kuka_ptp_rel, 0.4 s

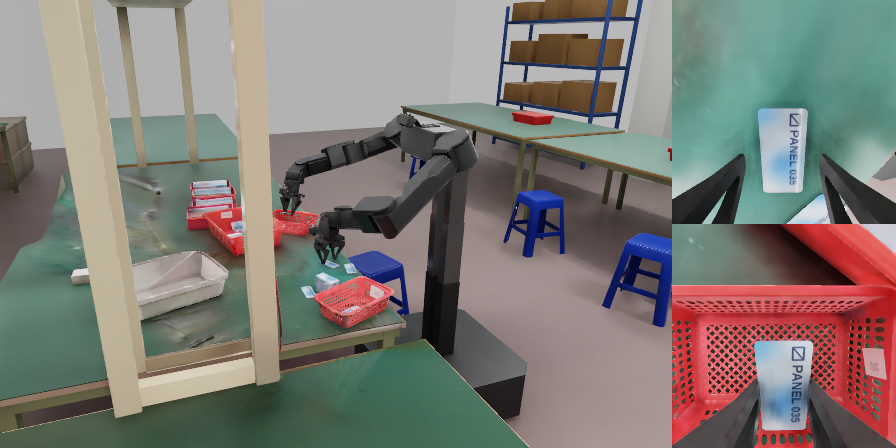R joints -38 60 45 -73 -57 41 54, 454 -403 79, 27 25 -93, 74 -67 4, 34. L joints 61 -19 -94 85 65 6 -71, 410 20 21, 3 -7 -100, -90 -44 1, 57. Camera 982 1690 807, -32 -88 -34, -94 34 0

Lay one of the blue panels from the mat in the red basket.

R: PTP_REL {A1 1.15, A2 -1.32, A3 0.41, A4 1.89, A5 2.91, A6 0.01, A7 -3.10}
R: GRIP(24.0)
L: PTP_REL {A1 0.24, A2 0.43, A3 -2.16, A4 -1.20, A5 0.57, A6 0.04, A7 1.99}
L: GRIP(58.5)
